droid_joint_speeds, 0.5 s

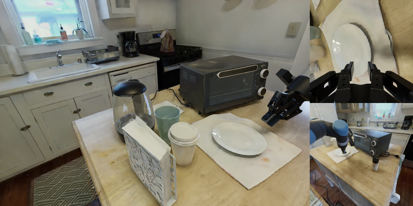R joints -234 -88 135 -120 -56 -30, 407 -95 83, 32 53 -79, -38 -69 -62, 29. Camera 310 470 400, 71 -53 -47, -63 -78 -6

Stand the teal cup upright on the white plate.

[0.00, 0.01, 0.00, 0.00, 0.00, 0.00, 0.66]
